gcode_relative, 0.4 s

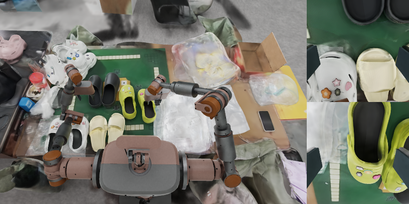R 437 -58 891, 12 10 -99, -22 97 7, 72. L 462 385 872, -2 0 -100, 2 -100 0, 78. Camera -141 -40 1900, 49 -1 -87, 1 -100 2

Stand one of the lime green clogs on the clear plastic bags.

T1 G91 G1 X-14.7 Y-8.6 Z-75.1 A0.3 B0.2 C1.2 S45.0
